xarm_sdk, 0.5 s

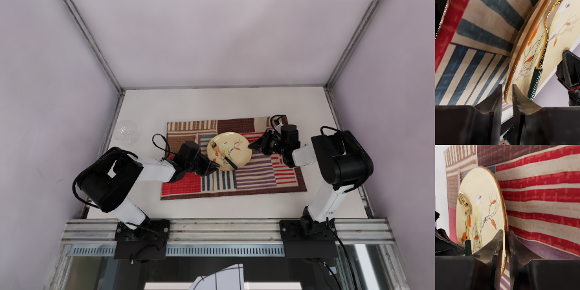R 349 -129 41, 60 65 -47, 9 -64 -77, 4. L 256 35 34, 46 -53 -71, 56 -45 69, 8. Camera -124 2 860, 51 3 -86, 0 -100 -3
right.set_servo_cartesian([349.5, -128.8, 40.9, -121.5, -26.1, -27.9])
right.set_gripper_position(37)
left.set_servo_cartesian([255.8, 35.2, 34.2, 135.8, 5.2, 46.2])
left.set_gripper_position(81)

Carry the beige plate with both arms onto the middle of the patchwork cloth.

right.set_servo_cartesian([344.6, -125.6, 42.8, -121.1, -24.9, -27.4])
right.set_gripper_position(240)
left.set_servo_cartesian([255.4, 37.5, 32.1, 136.3, 4.7, 46.1])
left.set_gripper_position(239)
